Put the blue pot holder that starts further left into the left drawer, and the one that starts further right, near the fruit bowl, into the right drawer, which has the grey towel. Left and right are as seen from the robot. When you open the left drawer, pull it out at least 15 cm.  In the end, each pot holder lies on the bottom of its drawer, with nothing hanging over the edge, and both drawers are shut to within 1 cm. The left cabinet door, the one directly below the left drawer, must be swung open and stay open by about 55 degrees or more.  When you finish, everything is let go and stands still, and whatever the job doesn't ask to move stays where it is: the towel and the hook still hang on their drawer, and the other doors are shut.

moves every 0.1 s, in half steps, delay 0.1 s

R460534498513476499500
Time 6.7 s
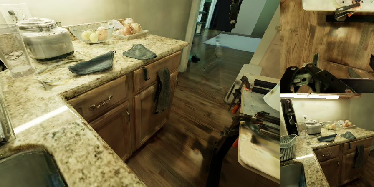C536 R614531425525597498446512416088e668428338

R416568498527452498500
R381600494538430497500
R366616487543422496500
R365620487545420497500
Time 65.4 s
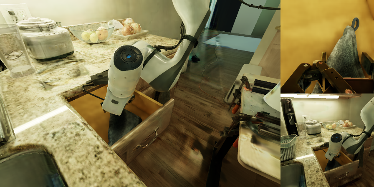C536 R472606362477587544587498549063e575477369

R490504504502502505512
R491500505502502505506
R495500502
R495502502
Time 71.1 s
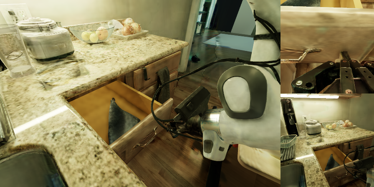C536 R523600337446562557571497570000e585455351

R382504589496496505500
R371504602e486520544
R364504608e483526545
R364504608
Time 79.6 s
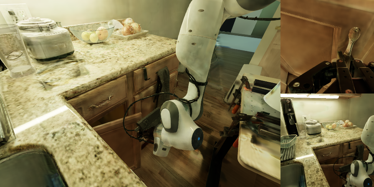C536 R498646361444561557571500570010e568498359

R536500357
R526500359e498514432
R517500362e501520431
R507498364
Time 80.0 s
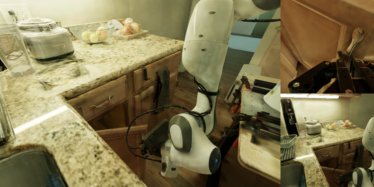C536 R502646344444562555570501571011e568499351

R499498363
R492498369
R485498375
R485498396
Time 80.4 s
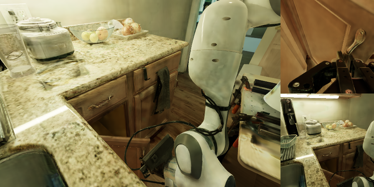C536 R501646323443562554571502571011e568502340

R485500411
R484500424
R484500430
R490500446
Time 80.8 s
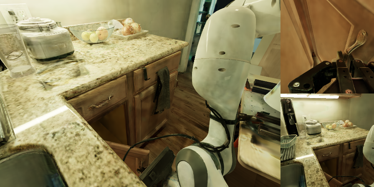C536 R498646312443561555570502571010e569507335

R495498461
R498498473503500497514
R501498481503500497512
R502498484503500497512
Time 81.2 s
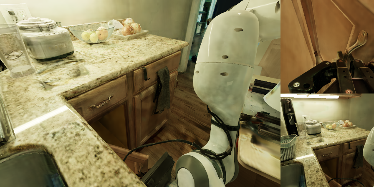C536 R497646308443561555570502571015e570509333

R497496486
R492490492
R488490497
R491492501
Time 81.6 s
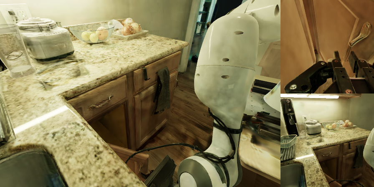C536 R498646306444562555570501571022e570510332

R494496504
R498498504
hold
hold
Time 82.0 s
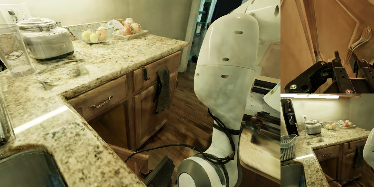C536 R497646306444561556570500571022e570510332

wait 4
R515488485
R528474469
R542460457
R551448452
R561422469500498500540
R566398488501498503540
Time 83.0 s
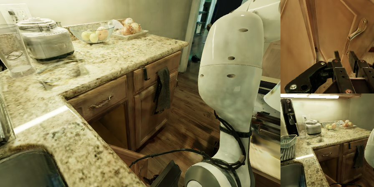C536 R502643300445562556571500571024e570508332

R575374512501498503540
R583358530500500504540
R590350544500500504540e529326525
R593348552500500504533e540322528
